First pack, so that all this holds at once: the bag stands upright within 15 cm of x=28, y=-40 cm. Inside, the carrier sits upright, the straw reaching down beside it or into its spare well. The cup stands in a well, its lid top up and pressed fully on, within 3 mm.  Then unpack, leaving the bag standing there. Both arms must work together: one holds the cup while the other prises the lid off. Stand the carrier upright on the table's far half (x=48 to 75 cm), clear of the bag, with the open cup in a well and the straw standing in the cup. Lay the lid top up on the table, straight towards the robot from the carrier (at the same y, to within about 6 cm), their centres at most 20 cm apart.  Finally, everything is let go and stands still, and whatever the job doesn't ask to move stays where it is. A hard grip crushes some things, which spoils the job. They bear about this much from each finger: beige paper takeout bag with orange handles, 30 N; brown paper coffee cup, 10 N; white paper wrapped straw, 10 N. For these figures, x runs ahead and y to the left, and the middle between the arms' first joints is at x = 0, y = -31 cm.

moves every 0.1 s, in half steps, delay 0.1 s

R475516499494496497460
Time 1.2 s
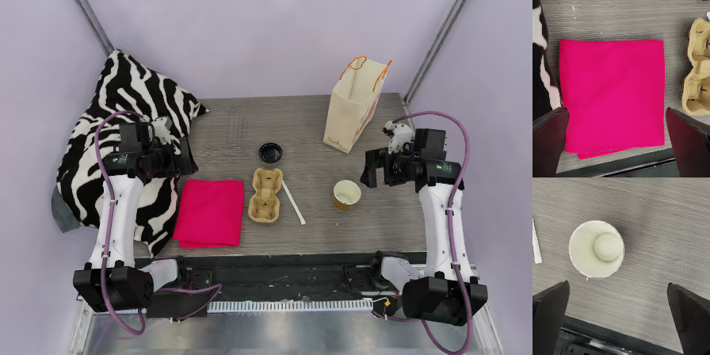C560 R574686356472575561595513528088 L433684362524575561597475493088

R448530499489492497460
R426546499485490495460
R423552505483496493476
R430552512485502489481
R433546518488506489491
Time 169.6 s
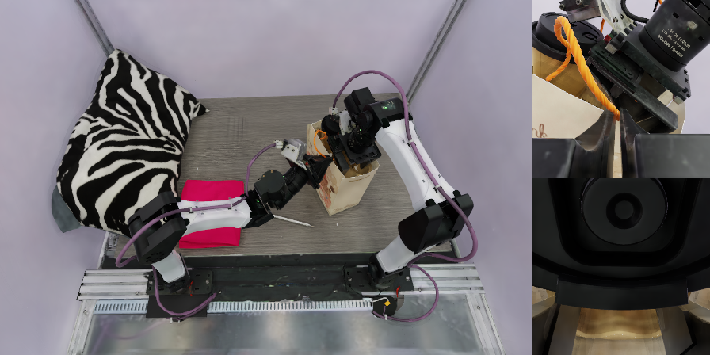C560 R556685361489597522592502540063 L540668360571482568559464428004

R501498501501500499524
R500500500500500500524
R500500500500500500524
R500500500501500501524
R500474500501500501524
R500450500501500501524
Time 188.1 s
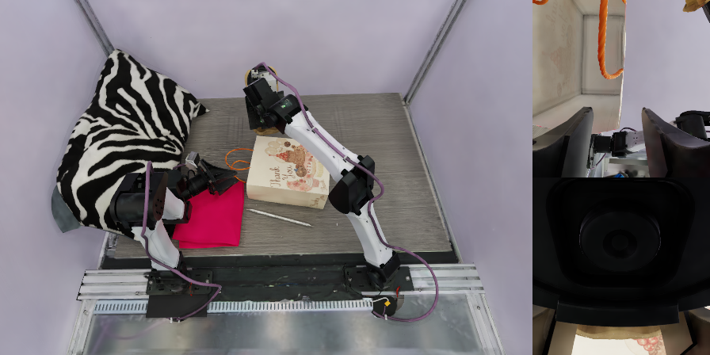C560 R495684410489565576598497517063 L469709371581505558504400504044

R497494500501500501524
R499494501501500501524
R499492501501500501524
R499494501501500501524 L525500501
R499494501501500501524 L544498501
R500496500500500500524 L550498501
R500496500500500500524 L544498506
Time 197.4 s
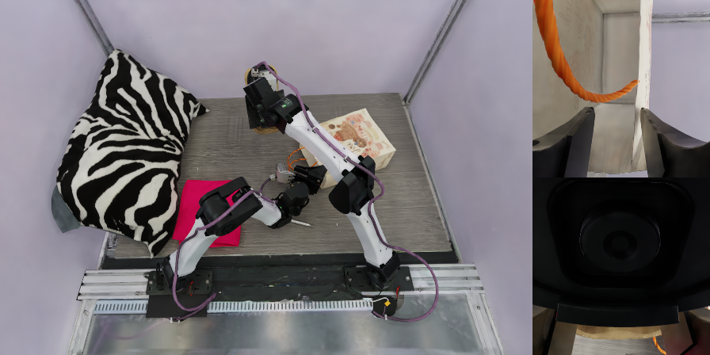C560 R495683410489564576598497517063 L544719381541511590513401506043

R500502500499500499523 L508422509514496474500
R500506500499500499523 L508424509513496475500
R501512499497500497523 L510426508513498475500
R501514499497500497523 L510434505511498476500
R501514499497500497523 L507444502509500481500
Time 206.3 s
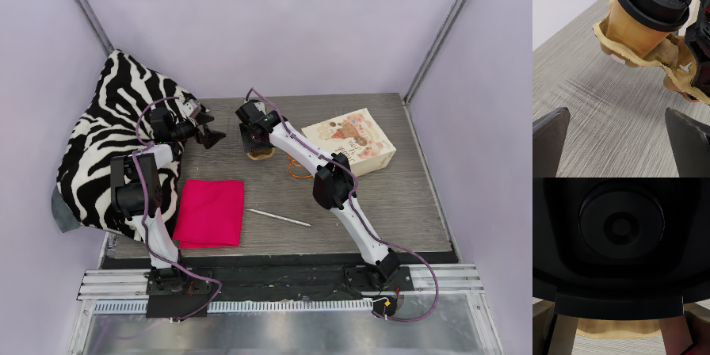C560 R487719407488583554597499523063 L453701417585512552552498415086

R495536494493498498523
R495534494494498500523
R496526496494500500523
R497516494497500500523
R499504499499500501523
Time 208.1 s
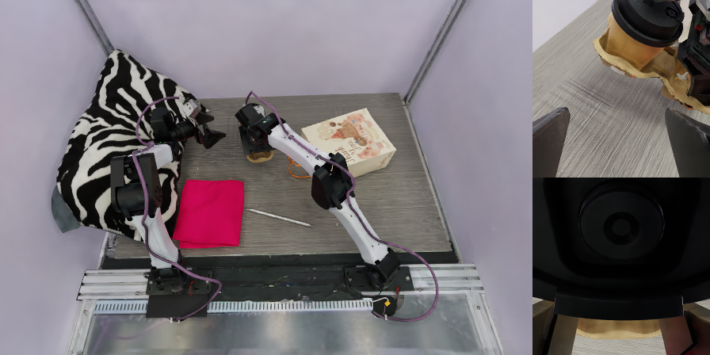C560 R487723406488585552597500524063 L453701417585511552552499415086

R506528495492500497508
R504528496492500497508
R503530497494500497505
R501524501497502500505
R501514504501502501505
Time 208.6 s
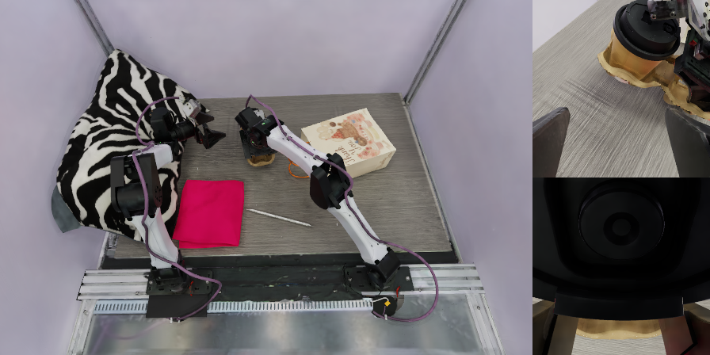C560 R487728405490587548597498524063 L453701417585511552552499415086

R501518504
R500520506
R497508511504500504500
R495508512505500506500
R494514511505500506500
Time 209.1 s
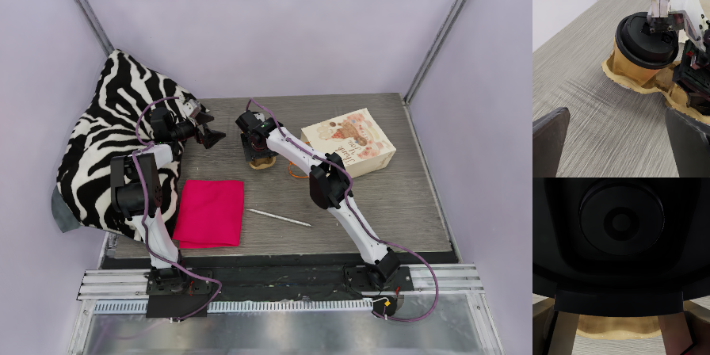C560 R488731404491588546597497524063 L453701417585511552552499415086

R494514511505500506500
R492514512504500504500
R492514512504500504461
R492514512504500504461
R495516512503500503469
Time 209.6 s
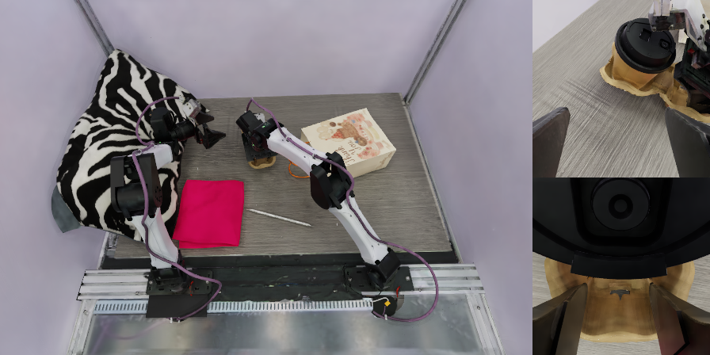C560 R488731404490587548597498524041 L453701417585511552552499415086

R498514507
R498510507
R500500500
R500500500
hold
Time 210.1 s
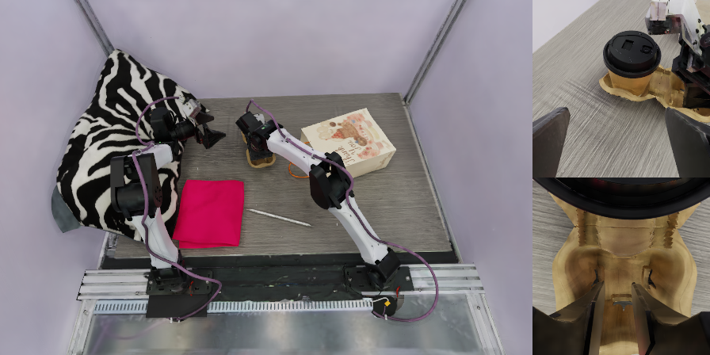C560 R487732405489587549597499524025 L453701417585511552552499415086

hold
R501470499
R501442499
R503412500504500502500
R504392499507500502500
R518410484513494488520
R527420473521488476520
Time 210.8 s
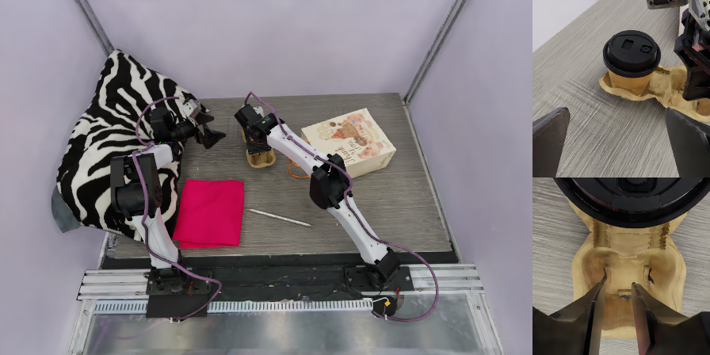C560 R485723407486585551597501524027 L453701417585511552552499415086

R536436465527484465515
R530418468539480462500
R522390483550480469500
R523380493557480470500
R530384494557484470500
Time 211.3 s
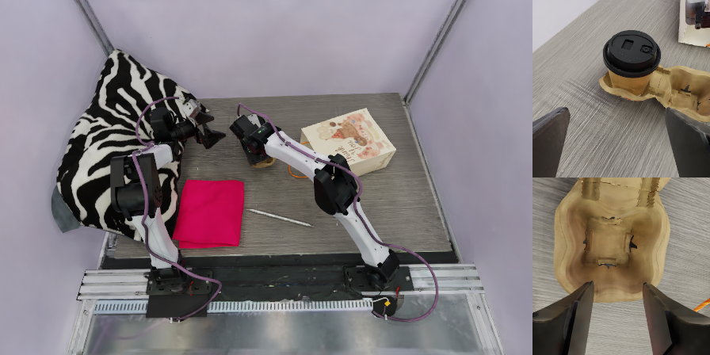C560 R490721398498582557592478534044 L453701417585511552552499415086

R534394490556486466500
R538402485556486466500
R541406479554488465500
R544410471556488466500
R544406471555488469500
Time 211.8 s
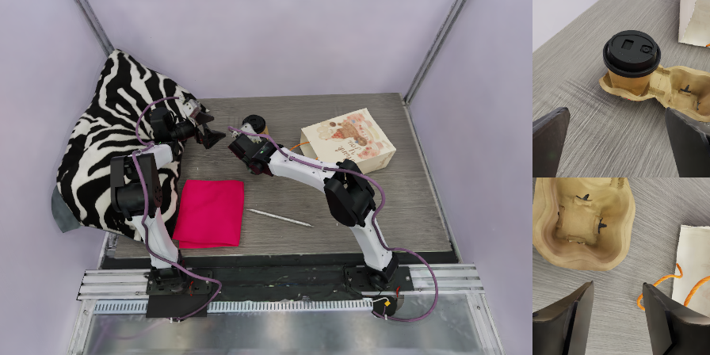C560 R496715391506566575579451537044 L453701417585511552552499415086

R547410463557488470500
R550412457557488470500
R552418450555488469500
R552422445554488470500
R554426446551492467500
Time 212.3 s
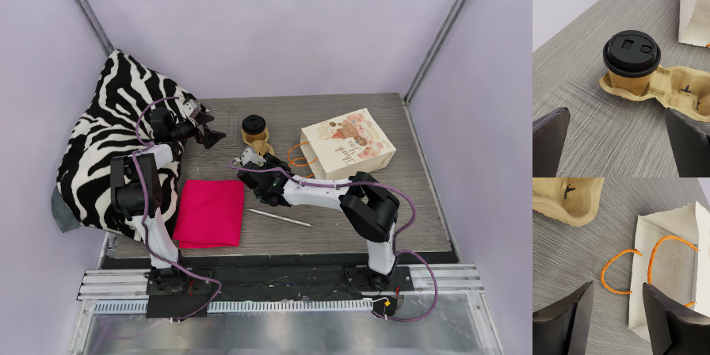C560 R506711379507545589560427533044 L453701417585511552552499415086

R557430446548496467500
R557434456544502465500
R561440463540506464500
R563446481535510461500
R564452491529514458500
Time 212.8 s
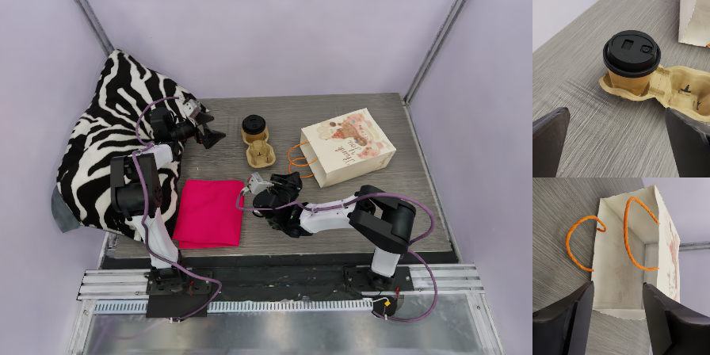C560 R516709369507524597536409520044 L453701417585511552552499415086

R565458509523518457500
R561468520518520460500
R553480523512518465500
R548486524507518472500
R539486522505514479500
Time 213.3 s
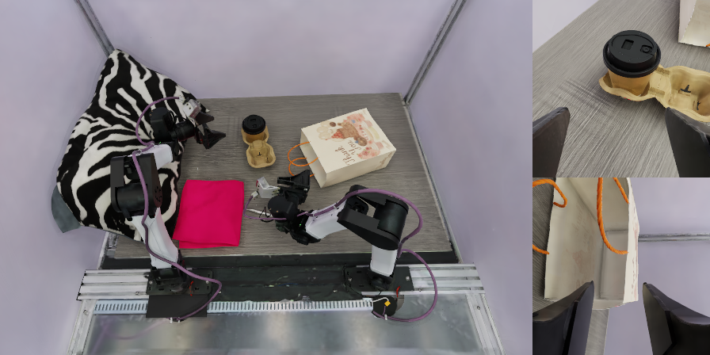C560 R525707370517511598512401509044 L453701417585511552552499415086

R530488521504512483500
R530492519502510485500
R525496515501510486500
R523496514501508489500
R521498514501508489500
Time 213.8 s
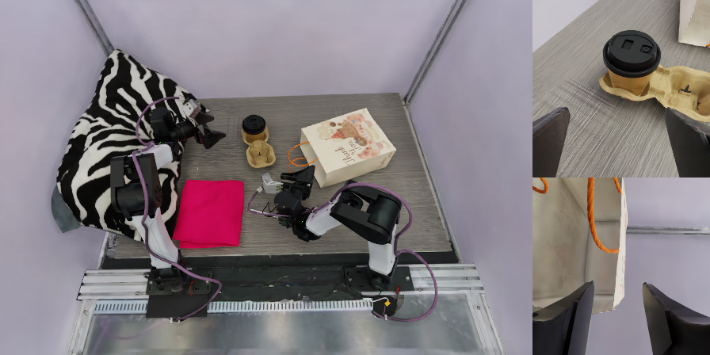C560 R529707374522508597503400508044 L453701417585511552552499415086

R521498514501506489500
R516498512500506492500
R512496508500504494500
R507494505
R506494503
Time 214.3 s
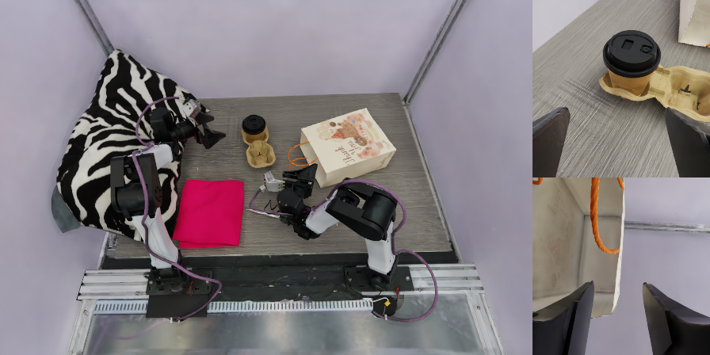C560 R532708376525507596499400508044 L453701417585511552552499415086

R506496503
R506496503
R506496503
R504496502
hold
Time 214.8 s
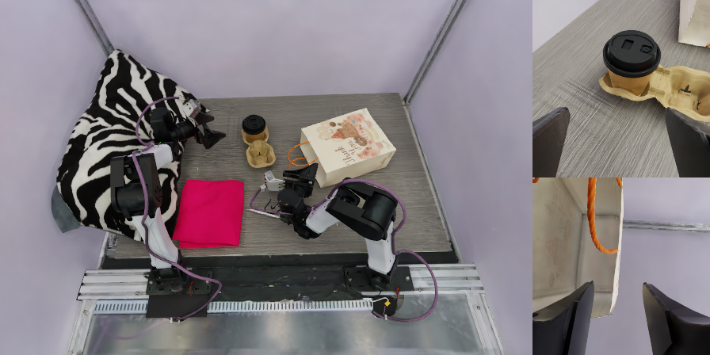C560 R532707376526507596498400508044 L453701417585511552552499415086

hold
hold
R516502512
R530506521
R533506524
R530504524
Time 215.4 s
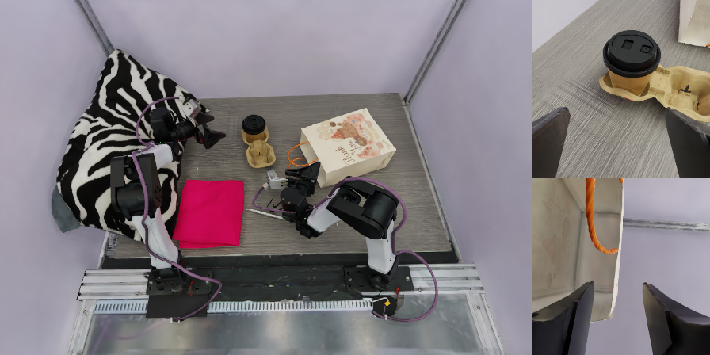C560 R535708378528507596498400508044 L453701417585511552552499415086

R520502519
R518502516
R515502514
R512498513
R507498510
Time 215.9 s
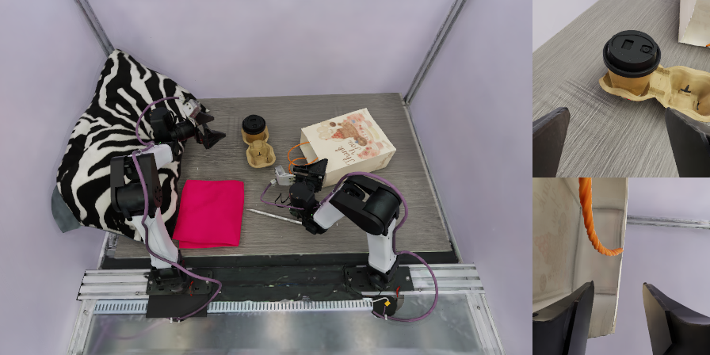C560 R541709382528507596498400508044 L453701417585511552552499415086

R508498509
R510496508
R507496505
R504494504
R503492503
